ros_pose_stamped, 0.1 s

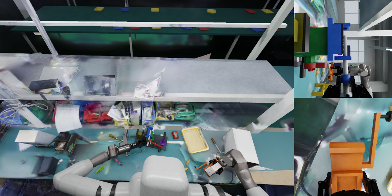R 202 -443 76, -2 2 -100, 89 46 0, 62. L 352 52 173, 32 -95 -1, 1 -1 100, 20. Camera -52 57 1192, 63 0 -77, 2 -100 1
right_pose: {position: {x: 0.2017, y: -0.4432, z: 0.0763}, orientation: {x: -0.522, y: -0.853, z: -0.005, w: 0.012}}
right_gripper: {position: 0.0620}
left_pose: {position: {x: 0.3523, y: 0.0520, z: 0.1726}, orientation: {x: 0.700, y: 0.116, z: 0.111, w: 0.696}}
left_gripper: {position: 0.0196}

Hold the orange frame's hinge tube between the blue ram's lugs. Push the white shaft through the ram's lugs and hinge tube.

right_pose: {position: {x: 0.2057, y: -0.4363, z: 0.0774}, orientation: {x: -0.544, y: -0.838, z: -0.034, w: 0.034}}
right_gripper: {position: 0.0204}
left_pose: {position: {x: 0.3378, y: 0.0548, z: 0.1733}, orientation: {x: 0.700, y: 0.116, z: 0.112, w: 0.696}}
left_gripper: {position: 0.0000}
